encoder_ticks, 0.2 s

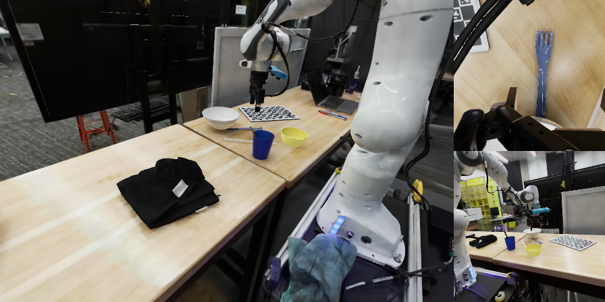R joints -10 12 -20 -122 5 134 -80, 494 -280 112, 0 0 -100, -72 70 0, 89. Camera 25 583 470, 49 -70 -52, -79 -61 7
1932,2187,1821,661,2110,3574,1140,89

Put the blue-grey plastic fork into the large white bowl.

1928,2217,1828,665,2123,3598,1135,65
